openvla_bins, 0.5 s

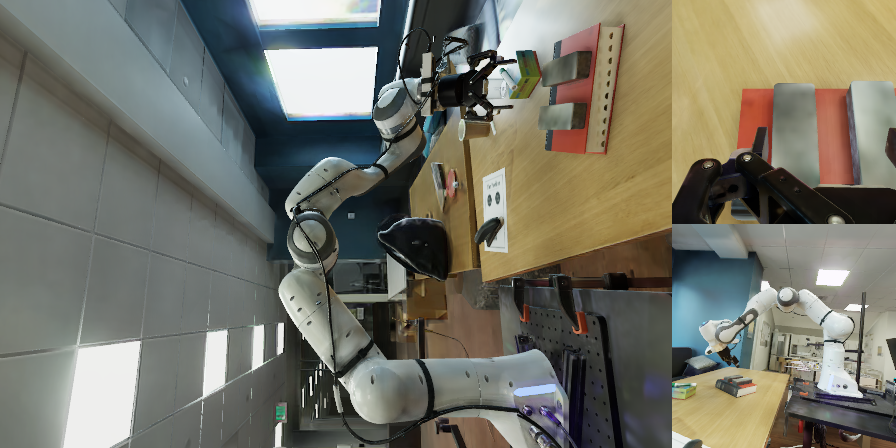R 380 -299 808, 69 14 -71, 3 97 22, 88. Camera 499, -100 1 5

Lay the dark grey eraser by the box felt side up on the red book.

129 128 128 128 128 128 255
